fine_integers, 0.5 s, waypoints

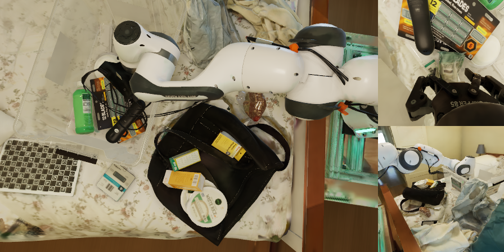R 808 -3 50, 7 6 -100, 80 -60 2, 87. Camera 582 269 1038, 2 -13 -99, -99 -16 0
80783,-309,5023,-27903,-13905,-1376,8702

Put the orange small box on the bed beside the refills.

80630,-90,24577,-26018,-16935,-1901,8756
